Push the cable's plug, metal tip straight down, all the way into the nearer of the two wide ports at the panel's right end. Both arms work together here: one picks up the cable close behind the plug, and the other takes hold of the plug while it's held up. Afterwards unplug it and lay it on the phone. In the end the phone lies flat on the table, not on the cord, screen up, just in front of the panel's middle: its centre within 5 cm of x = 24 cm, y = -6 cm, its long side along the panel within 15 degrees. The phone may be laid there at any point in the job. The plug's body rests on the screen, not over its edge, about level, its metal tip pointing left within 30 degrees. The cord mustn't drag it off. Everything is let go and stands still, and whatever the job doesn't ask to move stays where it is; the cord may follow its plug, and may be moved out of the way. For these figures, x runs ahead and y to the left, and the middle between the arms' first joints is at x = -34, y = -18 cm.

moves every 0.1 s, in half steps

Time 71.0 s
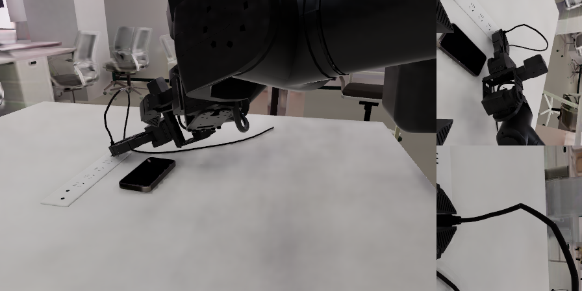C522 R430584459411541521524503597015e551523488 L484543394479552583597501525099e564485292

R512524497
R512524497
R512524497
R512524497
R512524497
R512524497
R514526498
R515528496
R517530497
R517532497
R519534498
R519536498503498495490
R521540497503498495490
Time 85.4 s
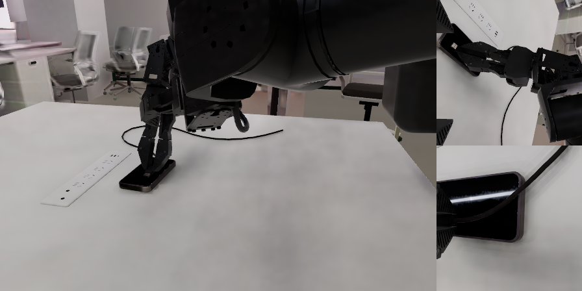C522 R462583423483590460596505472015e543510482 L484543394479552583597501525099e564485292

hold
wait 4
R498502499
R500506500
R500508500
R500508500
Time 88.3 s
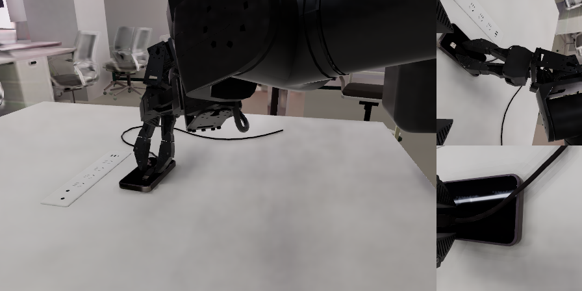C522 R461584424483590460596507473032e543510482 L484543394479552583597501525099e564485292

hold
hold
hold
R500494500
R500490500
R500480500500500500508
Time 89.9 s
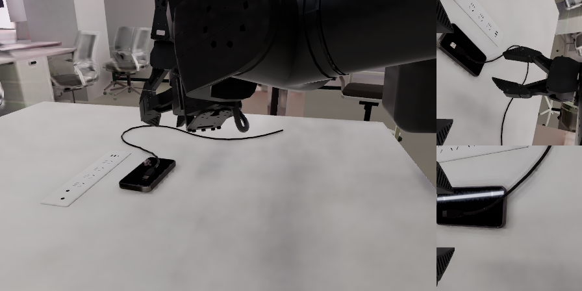C522 R469561436487596477596507473067e540502490 L484543394479552583597501525099e564485292

R506480516507498499500
R504492506
R501498503
hold
hold
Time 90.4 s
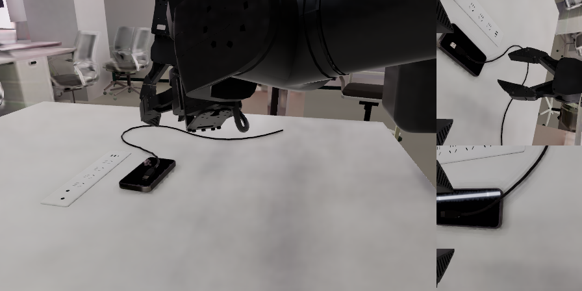C522 R469559438487597479596507474069e540500491 L484543394479552583597501525099e564485292

hold
hold
hold
hold
hold
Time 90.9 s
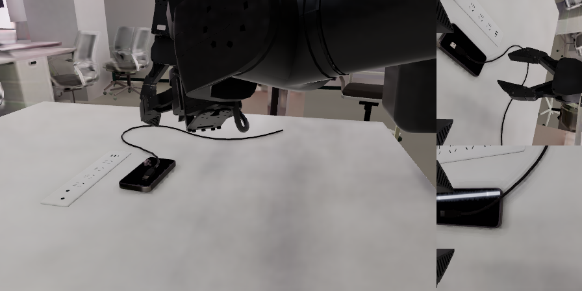C522 R469559438487597479596507474069e540500491 L484543394479552583597501525099e564485292

hold
hold
hold
hold
hold
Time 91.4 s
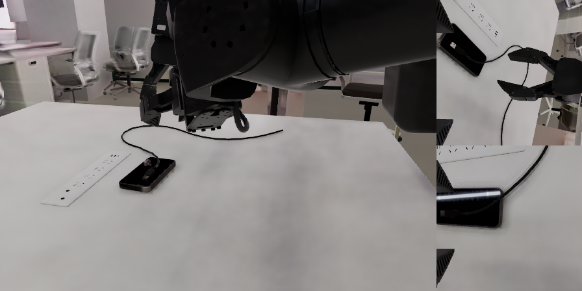C522 R470559437487597479596507474069e540500491 L484543394479552583597501525099e564485292

done
